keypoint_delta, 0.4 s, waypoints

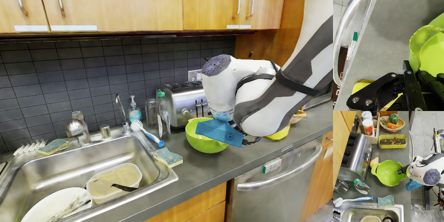R 223 324 562, 33 82 46, -77 -5 64, 5. Camera 403, -2 34 94, 100 6 0

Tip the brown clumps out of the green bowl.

R485493496487504500493505493
